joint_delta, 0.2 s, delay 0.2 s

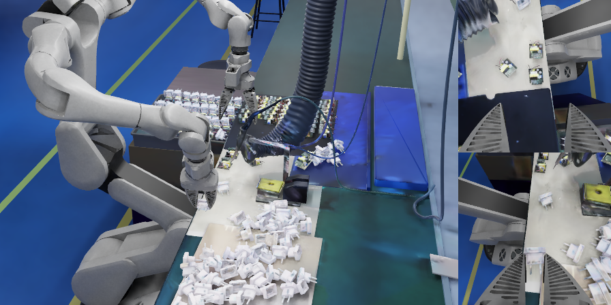R joints 10 -74 -115 -105 30 -15 60, 442 -222 68, -6 42 -90, 100 7 -3, 35. L joints -29 67 127 -117 -21 37 -64, 453 264 114, 0 -9 -100, -99 11 -1, 119. Camera 820 -1704 1066, -17 86 -48, 98 20 0

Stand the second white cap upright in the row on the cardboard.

R566597480429427262528490 L500500500500500500500501
